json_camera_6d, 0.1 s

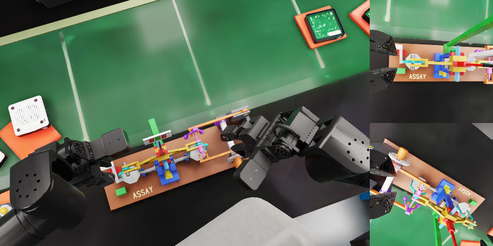R 110 50 962, -39 13 91, -71 -67 -21, 27. L -186 118 967, 24 20 95, 34 90 -28, 21. Camera 1142, 0 -29 -96
{"right": {"position": [0.110, 0.050, 0.962], "rotation": [-0.584, 0.730, -0.356, -0.712, -0.671, -0.209], "gripper": 0.027}, "left": {"position": [-0.186, 0.118, 0.967], "rotation": [0.909, -0.390, -0.148, 0.341, 0.898, -0.277], "gripper": 0.021}}

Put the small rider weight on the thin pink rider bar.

{"right": {"position": [0.153, 0.044, 0.974], "rotation": [-0.757, 0.499, -0.422, -0.522, -0.850, -0.070], "gripper": 0.028}, "left": {"position": [-0.186, 0.118, 0.967], "rotation": [0.909, -0.390, -0.147, 0.340, 0.899, -0.277], "gripper": 0.022}}
